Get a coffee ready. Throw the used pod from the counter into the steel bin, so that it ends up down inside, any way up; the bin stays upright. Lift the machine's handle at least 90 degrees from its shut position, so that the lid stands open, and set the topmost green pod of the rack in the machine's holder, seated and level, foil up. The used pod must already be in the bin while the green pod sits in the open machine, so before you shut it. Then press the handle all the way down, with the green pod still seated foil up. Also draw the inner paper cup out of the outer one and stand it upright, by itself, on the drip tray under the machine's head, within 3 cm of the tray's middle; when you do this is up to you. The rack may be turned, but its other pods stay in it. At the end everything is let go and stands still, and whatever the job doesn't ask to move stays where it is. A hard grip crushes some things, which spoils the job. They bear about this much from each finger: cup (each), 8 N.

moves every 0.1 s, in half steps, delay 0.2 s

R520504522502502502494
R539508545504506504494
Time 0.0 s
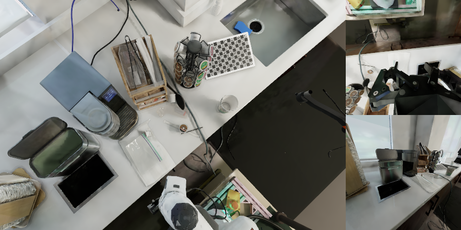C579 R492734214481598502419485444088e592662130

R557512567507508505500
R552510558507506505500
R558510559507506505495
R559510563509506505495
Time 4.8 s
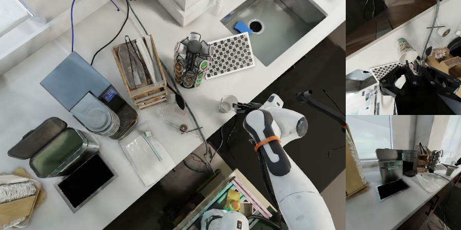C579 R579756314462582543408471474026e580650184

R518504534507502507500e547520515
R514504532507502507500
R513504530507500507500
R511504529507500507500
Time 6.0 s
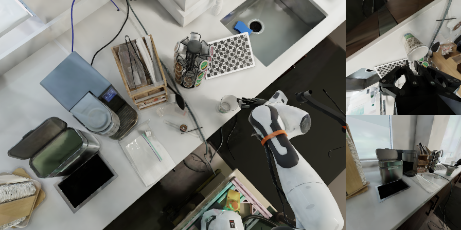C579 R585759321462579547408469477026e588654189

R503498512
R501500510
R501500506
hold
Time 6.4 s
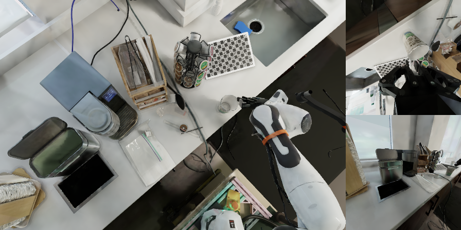C579 R586758322461578548408469476026e590655189

hold
hold
hold
hold
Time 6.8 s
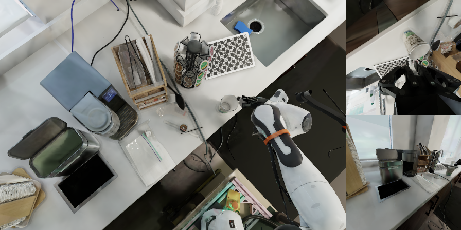C579 R586758323460577549409468475026e592656190

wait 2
R500510496
R502520496
R500524496
R500528496
R498528496
R496528496
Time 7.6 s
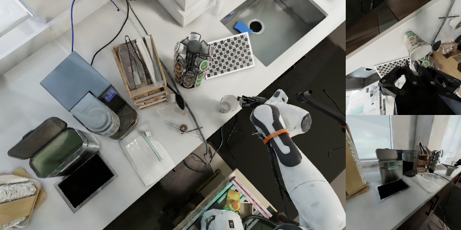C579 R586760323461578549408469475026e592656190

R496528496
R496524498
R496520498
R496516498
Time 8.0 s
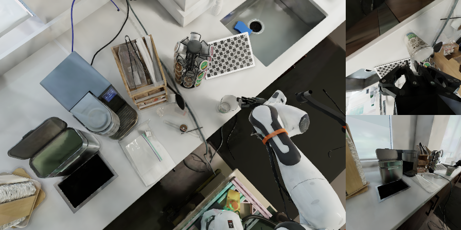C579 R586763323461578549408469475026e593657191

R498512498500500500476
R498510498500500500476
R498508498500500500479
R496508498500500502488
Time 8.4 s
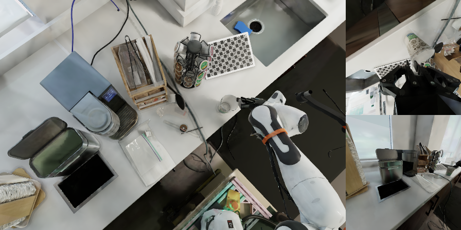C579 R586764323461578549408469475019e594658192

R496508496
R496508496
R496508496
R496508496
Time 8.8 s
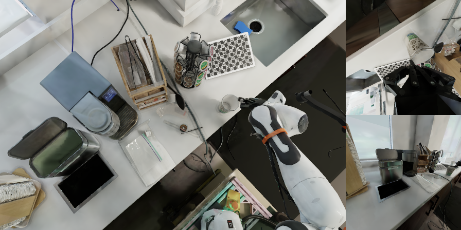C579 R586764323461578549408469475002e594658192

R496508496
R495508495
R495508495
R495508493
R495508493
R495508493
R495508493
R495508493
R495508493
R495508493
R495508493
R495508493
R495508493
R495508493
R495508493
R495508493
R495508493
R493510493498500502519
R493514493498500502519
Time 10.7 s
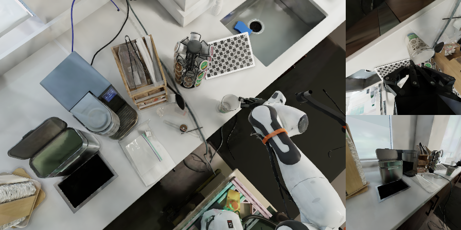C579 R586764323461578549408469476002e594658192

R493514493498500502516
R493512493498500500508
R493510493
R493510493
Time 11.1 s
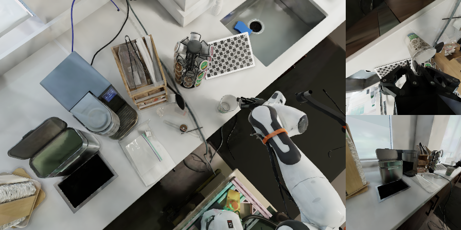C579 R586765323461578549408469476021e595658192

R493510493
R493510493
R493510493
R493510493
R493510493
R493510491
R493510491
R493510491
R493508491
R489510491
R485512490498498500500
R485512490
R485512490
R485512490496496500481
R485512490496496500481
R485512490496498500483
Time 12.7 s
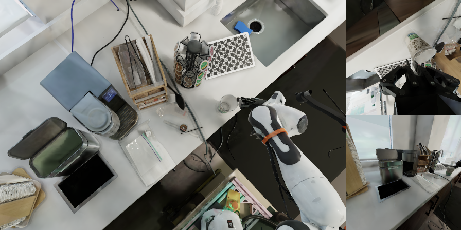C579 R586765323461577550408469476020e595658192

R493506493498498500493
hold
R506494501
R506494501
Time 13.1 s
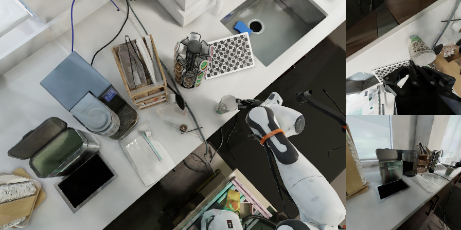C579 R584767322460578548408469475003e595658192

R506494501
R506494501
R506494501
R506494501
R506494501
R504494500
R504494500
R502494502
R500496502
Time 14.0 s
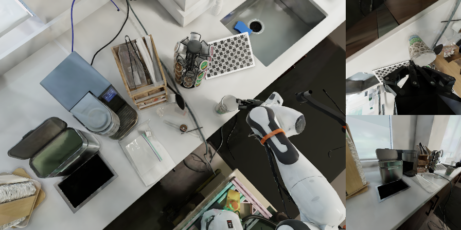C579 R584767322460578548408469475003e595658192

R500496502
hold
hold
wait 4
R498498500
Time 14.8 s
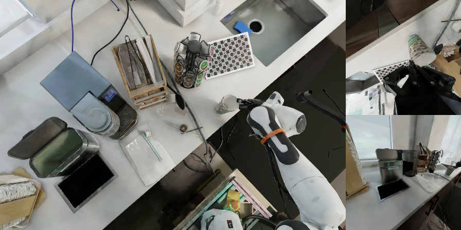C579 R585766322460578548408469475003e595658192

R498494500
R498494500
R498494500
R498496500
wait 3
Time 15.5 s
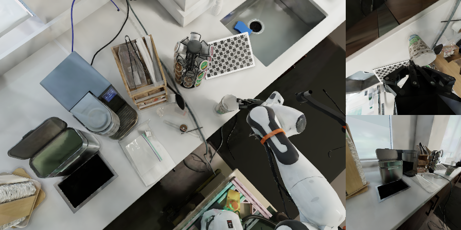C579 R585766322460578548408469474003e594658192

hold
hold
hold
hold
hold
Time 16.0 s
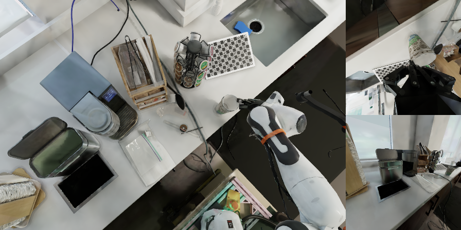C579 R585766322460578548408469474003e594658192

hold
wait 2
R500498500500502498497
R500494500501502494497
R500490500503500490498
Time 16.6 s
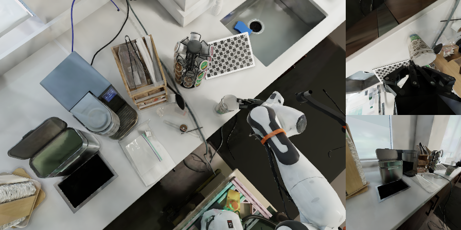C579 R585765322460578548408469475003e594658192

R502490498504502484498
R504490498504502480498
R504494496505502476498
R504496496505502476498
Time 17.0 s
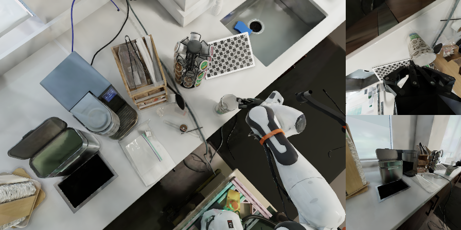C579 R584764323462579549408471474002e592657192

R506496497507502475498
R508492497504502480498
R508486497504502484498
R510472497503502490498
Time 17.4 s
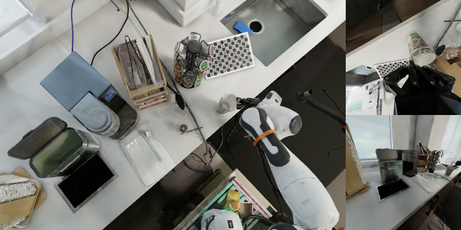C579 R583763322469581550406480473002e588654191

R510460499503502492498
R510442497503502494498
R508430497
R508412497501498494498
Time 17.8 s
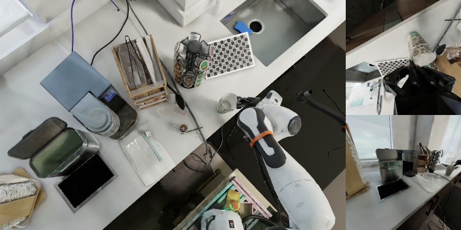C579 R583758323472581552405483474002e583652190

R510400499499498492498
R510396499499498492498e454480462
R512398499497498492498e489488456
R512428497
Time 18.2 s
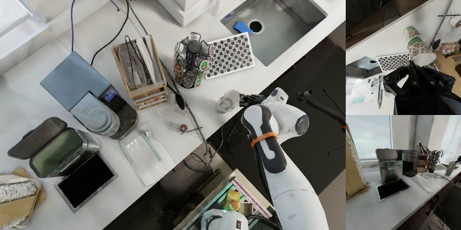C579 R583745322471580553405483474002e575648185

R512452497
R508474497
R504486496
R500488498
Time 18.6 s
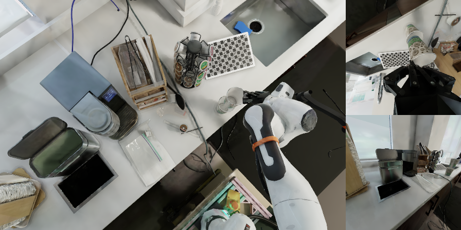C579 R584736323474582551404486474002e572647182

R500490498
R500492500
R500494500
hold
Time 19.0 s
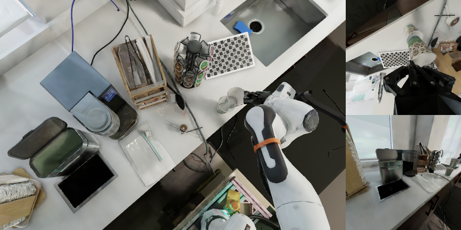C579 R584735322474582551405486474002e574647181

hold
hold
hold
hold
